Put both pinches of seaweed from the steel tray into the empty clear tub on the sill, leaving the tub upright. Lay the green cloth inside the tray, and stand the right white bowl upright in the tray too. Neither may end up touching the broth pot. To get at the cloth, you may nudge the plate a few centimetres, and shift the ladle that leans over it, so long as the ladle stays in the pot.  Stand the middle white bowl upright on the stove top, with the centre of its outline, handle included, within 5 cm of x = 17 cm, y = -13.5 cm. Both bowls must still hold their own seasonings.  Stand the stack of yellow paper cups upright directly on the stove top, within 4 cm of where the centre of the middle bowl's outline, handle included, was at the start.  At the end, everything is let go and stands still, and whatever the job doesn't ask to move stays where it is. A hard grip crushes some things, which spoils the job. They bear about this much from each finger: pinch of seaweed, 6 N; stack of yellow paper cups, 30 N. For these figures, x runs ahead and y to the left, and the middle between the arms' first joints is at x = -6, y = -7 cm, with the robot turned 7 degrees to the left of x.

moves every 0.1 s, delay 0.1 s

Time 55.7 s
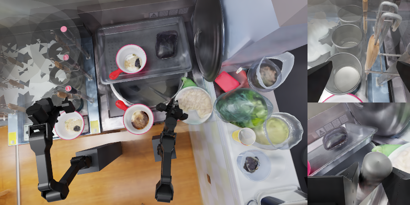C581 R528750298522525594588537469022 L377725290483565574598501521086

R501501499500500500540
R501500500501500500540
R499489496501500500540
R498476492502501500519
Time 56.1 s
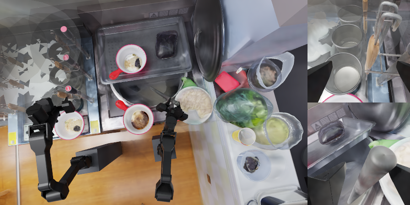C581 R528753298522529593588534468064 L377725290483565574598501521086

R498463486500500498500
R499450483499499496500
R504449487496498490500
R509457493493497485500
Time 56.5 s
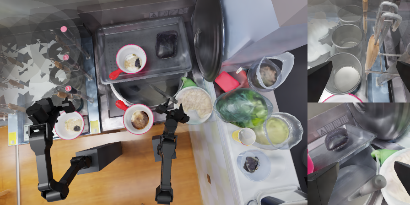C581 R528738293523530593590530468075 L377725290483565574598501521086

R511459497492496483500
R510459497492495484500
R510460497492495484500
R510460496492496483500
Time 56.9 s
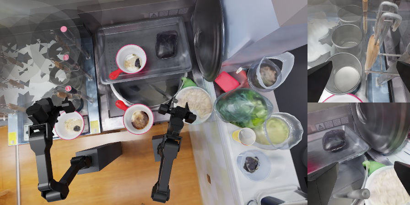C581 R532722291524535590596506473075 L377725290483565574598501521086

R510460497492496483500
R511460497492496483500
R511460497491496483500
R510460497491496483500
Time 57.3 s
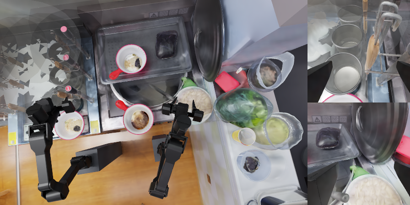C581 R536707290526541588596480480075 L377725290483565574598501521086

R510460496492496484500
R511461496493496484500
R509470497494497487500
R506478499496498491500
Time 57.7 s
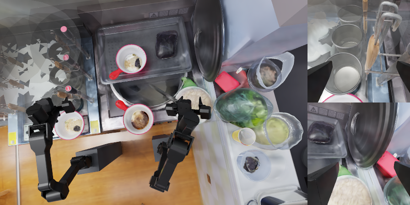C581 R541691289530545584589455492075 L377725290483565574598501521086

R503489500498500496500
R501495499
hold
R501497499
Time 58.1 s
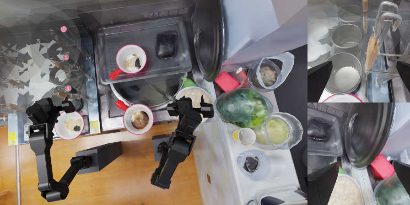C581 R541689289531546583587452494075 L377725290483565574598501521086

hold
hold
hold
R501501503499499499500
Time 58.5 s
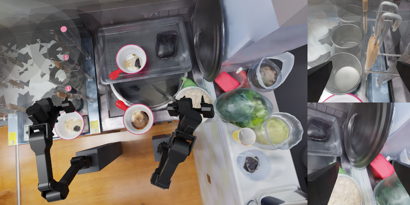C581 R541689289531546583587452493075 L377725290483565574598501521086

R504508512495497497500
R509519524490495495500
R513529534484493492500
R515539541480490490500
R515549546476487489500
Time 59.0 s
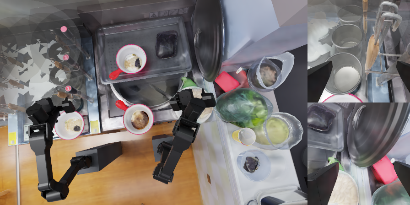C581 R545697299528556578583446509075 L377725290483565574598501521086

R515558548474484488500
R515565547473482488500
R513571543473480489500
R510575538473479490500
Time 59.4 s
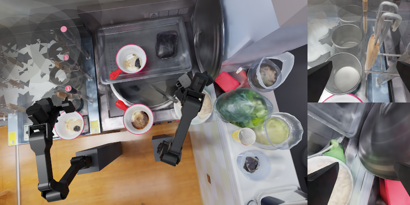C581 R551722316521577560568444548075 L377725290483565574598501521086

R508575531475479492500
R506571525477479493500
R503564518480480495500
R502555512483483497500
